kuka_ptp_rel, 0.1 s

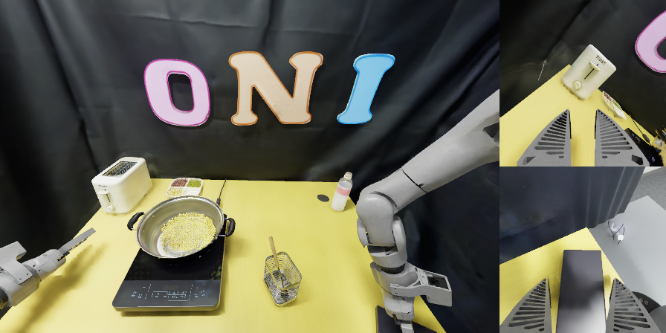R joints 42 -37 -162 -116 -80 59 12, 110 -432 25, -22 -43 -87, -88 47 -1, 108. L joints 95 67 14 -69 -113 -8 -37, 380 562 67, 96 -13 -25, 7 -75 66, 45. Base. Camera -119 27 654, 86 -4 -50, -3 -100 4

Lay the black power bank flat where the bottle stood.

R: PTP_REL {A1 -0.39, A2 -0.33, A3 0.11, A4 0.28, A5 -0.61, A6 0.21, A7 -0.40}
R: GRIP(95.4)
